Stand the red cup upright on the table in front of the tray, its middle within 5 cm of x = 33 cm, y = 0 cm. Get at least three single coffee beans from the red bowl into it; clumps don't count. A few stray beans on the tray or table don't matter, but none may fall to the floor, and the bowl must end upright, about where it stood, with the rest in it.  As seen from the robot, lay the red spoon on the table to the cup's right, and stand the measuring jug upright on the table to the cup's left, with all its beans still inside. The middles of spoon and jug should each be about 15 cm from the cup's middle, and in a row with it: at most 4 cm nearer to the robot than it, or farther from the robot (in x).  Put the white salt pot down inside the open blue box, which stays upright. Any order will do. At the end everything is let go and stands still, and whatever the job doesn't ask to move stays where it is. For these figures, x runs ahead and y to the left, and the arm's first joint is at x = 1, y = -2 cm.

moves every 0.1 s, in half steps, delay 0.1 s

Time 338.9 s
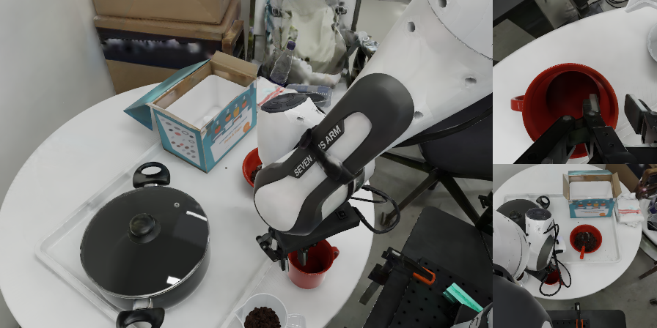C548 R523671337511596476407501463033e576516308

R511412573498486499512
R517436621494480498510
R521462653493474496500
R524484674491468494500
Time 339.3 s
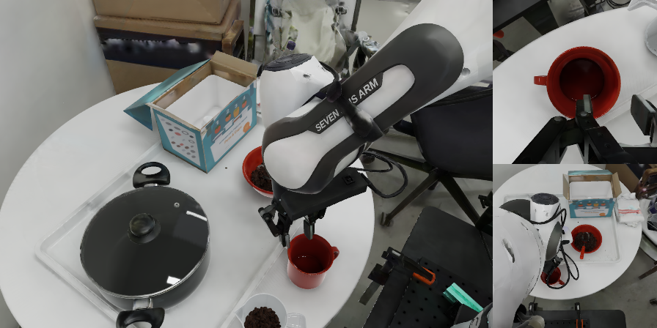C548 R525659346511596474409499459045e585514308

R524502682492466490500
R517512674493466488500
R514518665493466488500
R508520641495468488500
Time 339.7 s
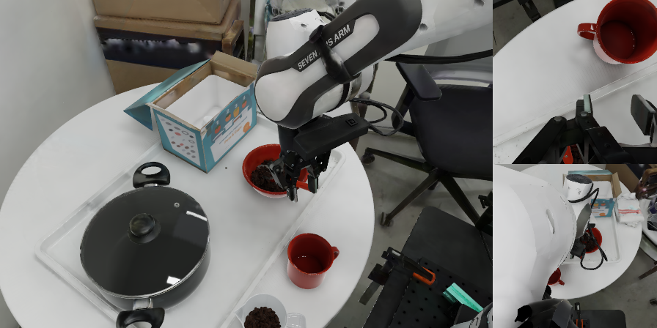C548 R530655369514595472414498449045e580517314

R503520619494472490500
R499518589496478491500
R497516565496482493500
R494514544495486495500
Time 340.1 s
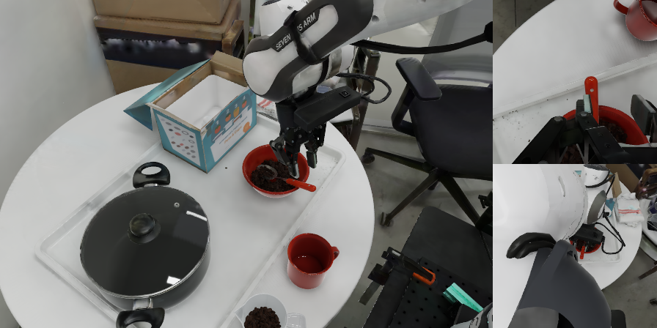C548 R532655384519594472419499441045e571521320

R494512529497488495500
R494512521497490497500
R493512517499492498500
R494512515499492498500
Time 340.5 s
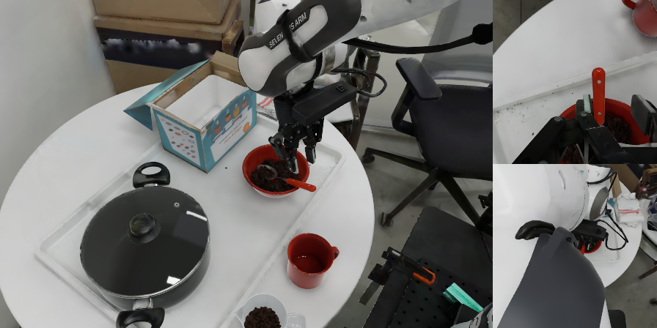C548 R532656387521594472420500440045e569523322

R494512515499492498500
R496512514499492498500
R497510510
R498506506
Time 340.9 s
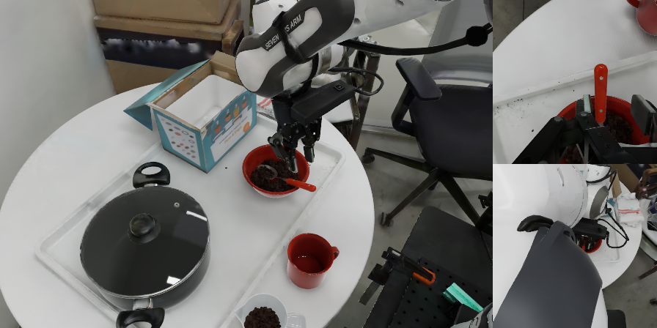C548 R531656388522594472422500437045e567524322

hold
hold
R499496498
R499496496
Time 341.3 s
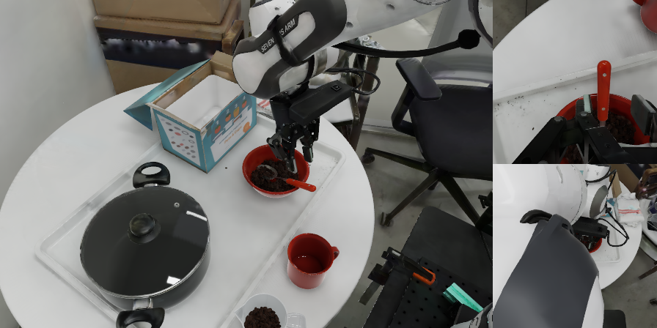C548 R531657389523593472423500436045e566525323

R499496496
R501496496
R501496496
R501496496
R501496496
R501496496
R501496496
R501498496
R503500497
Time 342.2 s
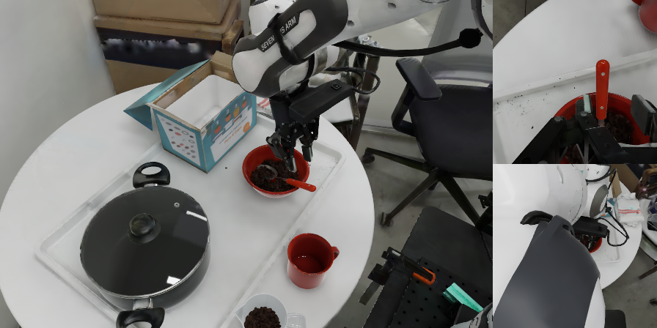C548 R531657389523593472423500436045e566525323

R503502497
R503502497
R502502499
hold
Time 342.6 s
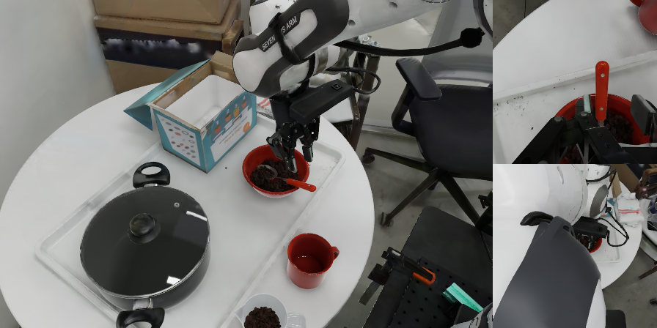C548 R531657389523593472423500436045e566525323

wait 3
R503514497500498500500
R508528492500494500500
R516552486500492500500
R521574483502488501500
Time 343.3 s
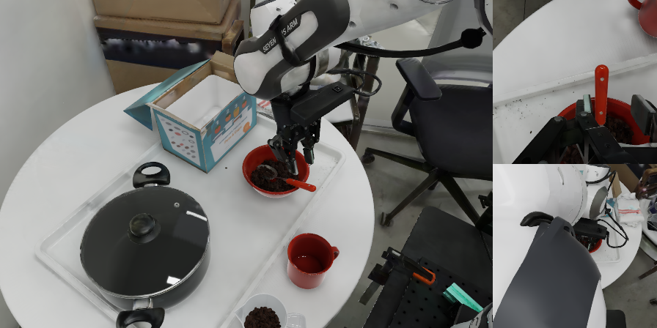C548 R532658388523593472423500436045e566525323

R520576487502488501500
R519572493502490501500
R511556499502494501500
R507542504
